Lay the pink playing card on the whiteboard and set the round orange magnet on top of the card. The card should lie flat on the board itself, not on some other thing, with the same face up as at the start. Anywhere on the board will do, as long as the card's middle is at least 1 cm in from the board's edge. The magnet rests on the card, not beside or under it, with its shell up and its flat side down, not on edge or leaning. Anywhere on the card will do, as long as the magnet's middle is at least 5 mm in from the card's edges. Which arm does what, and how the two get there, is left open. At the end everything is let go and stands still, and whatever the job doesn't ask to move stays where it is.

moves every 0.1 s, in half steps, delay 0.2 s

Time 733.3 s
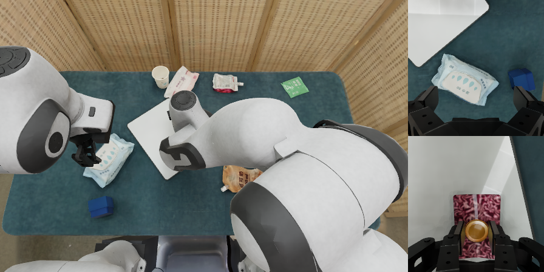C569 R486713326500600500593500536035e533568259 L430647301499600499500499400085e429560184

R500466500498500501536
R499448498498500501524
R498420496498500501510
R498400496
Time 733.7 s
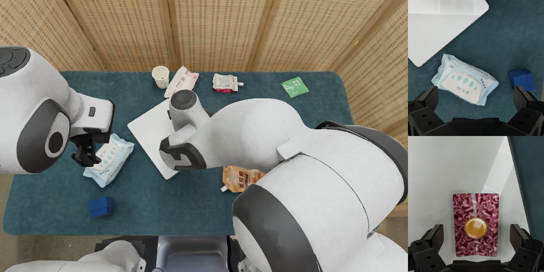C569 R487710327501600501593499536084e534566257 L430647301499600499500499400085e429560184

R498396495
R497400493
R496424491
R495446489
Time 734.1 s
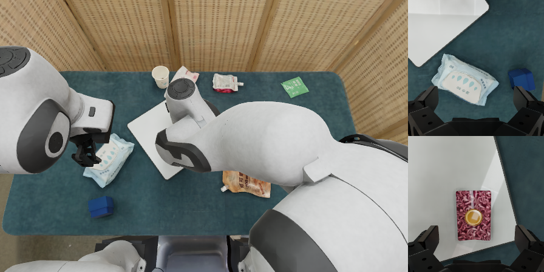C569 R487695327502600502594498535085e537561250 L430647301499600499500499400085e429560184

R495474489495498504500
R493494490495498504500
R492504492493498505500
R492506492493498505500
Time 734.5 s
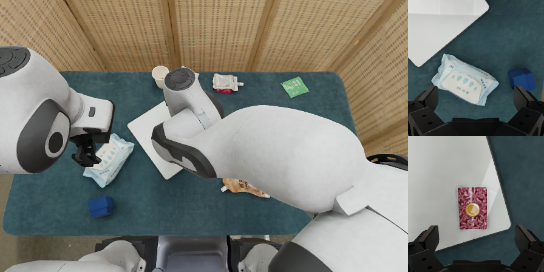C569 R487688327502600503594497535085e540558244 L430647301499600499500499400085e429560184

R491506495493498505500
R489504496495498504500
R490504498495498504500
R493504499
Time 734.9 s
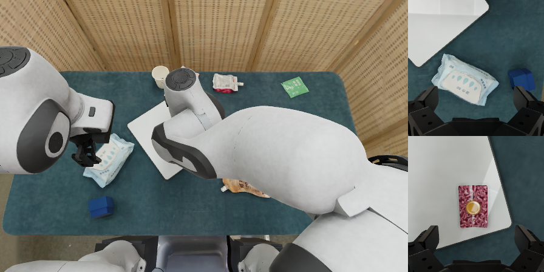C569 R487688326501600501594499535085e540558244 L430647301499600499500499400085e429560184

R495504502
R497504503
R498504505
R497504503
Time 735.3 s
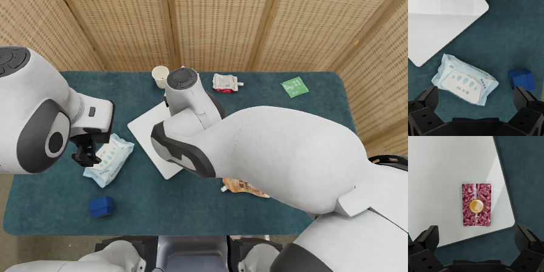C569 R487688326500600500593500535085e540558244 L430647301499600499500499400085e429560184

R495502504
R495502504
R496500506
R498500505
hold
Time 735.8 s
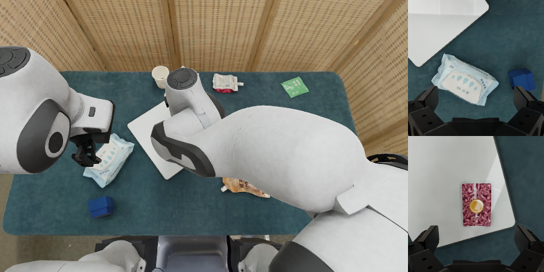C569 R487688326500600500593500536085e540558245 L430647301499600499500499400085e429560184

hold
hold
hold
hold
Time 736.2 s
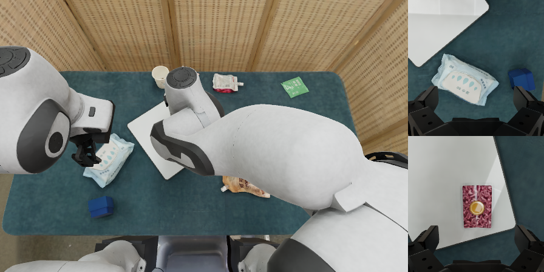C569 R486689326500600500593500535085e539559245 L430647301499600499500499400085e429560184

hold
hold
hold
hold
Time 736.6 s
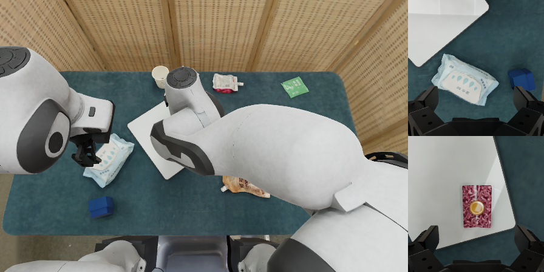C569 R486689326500600500594500535085e539559245 L430647301499600499500499400085e429560184

hold
hold
hold
hold
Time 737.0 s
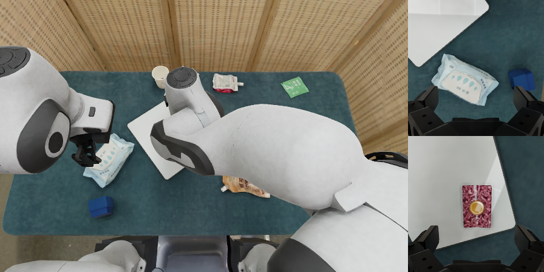C569 R486689326500600500594500535085e539559245 L430647301499600499500499400085e429560184

hold
hold
